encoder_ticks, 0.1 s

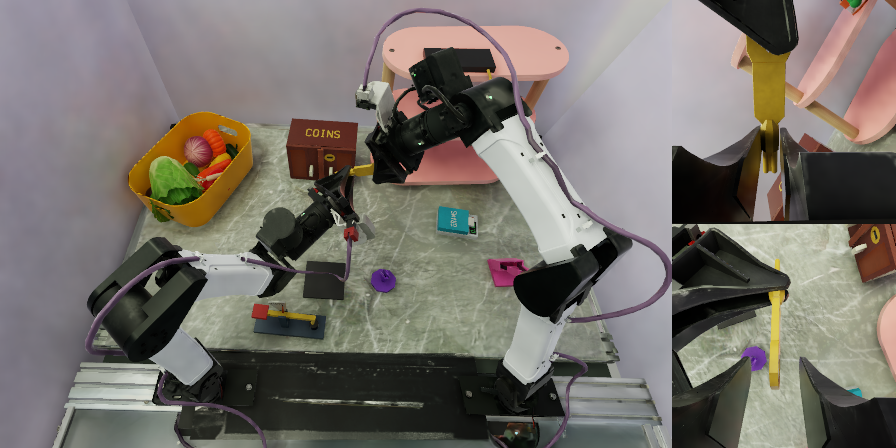R joints 31 108 127 -72 -24 -28, 337 -31 308, 26 65 -72, 93 -37 0, 40. L joints -41 90 35 70 6 60, 353 26 269, 67 -69 27, -19 -51 -84, 14. Camera -144 44 846, 55 1 -83, 2 -100 1
2400,3277,3497,1233,1772,1725,40,1581,3068,2447,2845,2117,2726,14

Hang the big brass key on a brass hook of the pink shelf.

2353,3206,3461,1201,1758,1705,39,1581,3064,2444,2847,2117,2726,0
